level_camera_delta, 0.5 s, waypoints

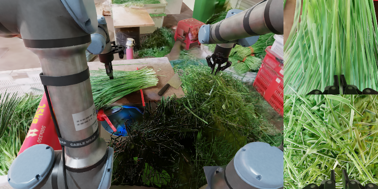R 413 562 764, 0 100 -1, 83 0 -56, 15. L -167 578 740, 8 100 1, 17 0 -99, 7. Camera 658, 0 69 72, 100 0 0

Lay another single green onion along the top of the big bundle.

R500500500500500500499 L500480503500500500507
